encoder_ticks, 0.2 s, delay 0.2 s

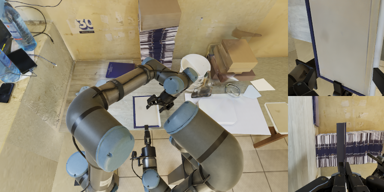R joints 41 -105 -143 -117 38 93, 200 -16 123, 100 6 5, -5 0 100, 3. L joints -134 -109 -90 -104 106 -53, 286 -56 171, -19 54 -82, 0 -83 -55, 87. Camera -132 14 1024, 51 -2 -86, -2 -100 1
2517,851,423,720,2481,3107,3,523,810,1028,868,3251,1448,87

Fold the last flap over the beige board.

2517,851,423,720,2481,3107,0,433,796,1023,859,3337,1333,87
